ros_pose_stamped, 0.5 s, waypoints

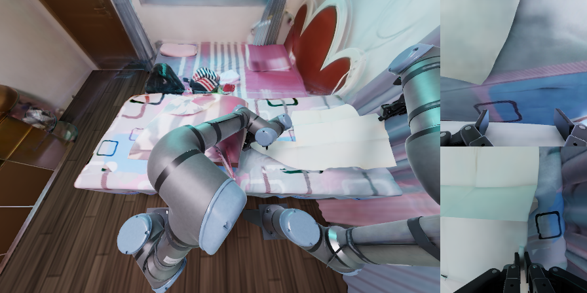R 437 -805 299, -2 -18 -98, -10 -98 18, 9. L 442 -135 65, 11 55 -83, -98 20 0, 88. Camera 75 3 759, 44 -3 -90, -3 -100 2
right_pose: {position: {x: 0.4374, y: -0.8054, z: 0.2988}, orientation: {x: 0.994, y: -0.053, z: -0.006, w: 0.091}}
right_gripper: {position: 0.0094}
left_pose: {position: {x: 0.4419, y: -0.1355, z: 0.0651}, orientation: {x: -0.606, y: 0.740, z: 0.185, w: 0.226}}
left_gripper: {position: 0.0876}

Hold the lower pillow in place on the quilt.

right_pose: {position: {x: 0.4302, y: -0.9231, z: 0.3726}, orientation: {x: 0.975, y: -0.051, z: -0.013, w: 0.215}}
right_gripper: {position: 0.0000}
left_pose: {position: {x: 0.4420, y: -0.1348, z: 0.0644}, orientation: {x: -0.606, y: 0.740, z: 0.185, w: 0.226}}
